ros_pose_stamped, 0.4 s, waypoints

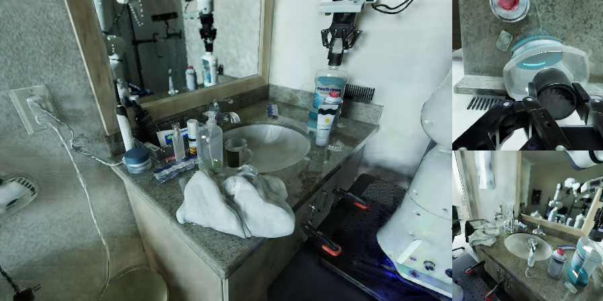R 416 -437 257, 1 0 -100, 100 3 1, 42. Camera 65 528 396, 61 -62 -50, -72 -69 -2
pose: {position: {x: 0.4160, y: -0.4365, z: 0.2574}, orientation: {x: 0.696, y: 0.718, z: 0.001, w: 0.004}}
gripper: {position: 0.0424}

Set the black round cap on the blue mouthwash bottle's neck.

pose: {position: {x: 0.4160, y: -0.4340, z: 0.2566}, orientation: {x: 0.695, y: 0.719, z: 0.003, w: 0.000}}
gripper: {position: 0.0617}
